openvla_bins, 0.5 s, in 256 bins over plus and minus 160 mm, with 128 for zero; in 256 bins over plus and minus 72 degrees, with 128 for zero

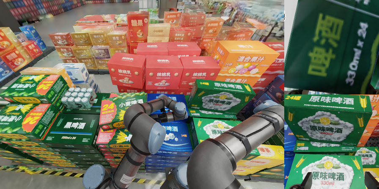R 666 120 612, 7 7 99, 100 4 -8, 87. L 34 218 923, -97 21 13, 22 49 84, 88. Camera 1865, -3 -71 -71

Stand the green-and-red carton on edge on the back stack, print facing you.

128 128 128 128 128 128 254 115 114 103 115 133 132 253
